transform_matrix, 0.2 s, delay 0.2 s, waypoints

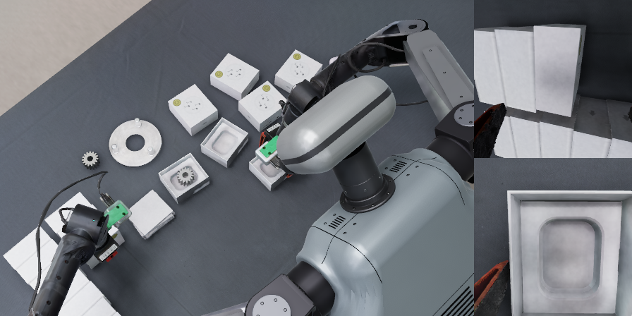R 327 -94 36, 1 34 -94, 100 -2 0, 91. L 419 374 145, 25 1 -97, -97 -6 -25, 91. Camera -81 399 1390, 32 -28 -90, -66 -75 0
right matrix: 0.018 1.000 0.006 0.327 0.941 -0.019 0.337 -0.094 0.337 -0.001 -0.942 0.036; gripper: 0.091
left matrix: 0.059 -0.966 0.251 0.419 -0.998 -0.057 0.013 0.374 0.002 -0.251 -0.968 0.145; gripper: 0.091

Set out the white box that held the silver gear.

right matrix: 0.005 1.000 -0.005 0.325 0.940 -0.003 0.340 -0.092 0.340 -0.006 -0.940 0.034; gripper: 0.041
left matrix: 0.050 -0.967 0.251 0.419 -0.999 -0.049 0.010 0.374 0.003 -0.251 -0.968 0.146
